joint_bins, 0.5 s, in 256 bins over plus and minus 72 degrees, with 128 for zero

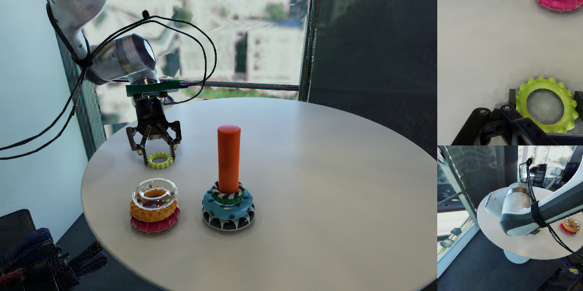R joints 23 51 12 -85 -36 89 -20, 503 182 11, -26 -72 -64, -94 33 1, 67. Camera 205 -433 414, 55 68 -48, 78 -63 0

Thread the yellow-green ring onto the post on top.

122 105 127 117 132 119 120 139
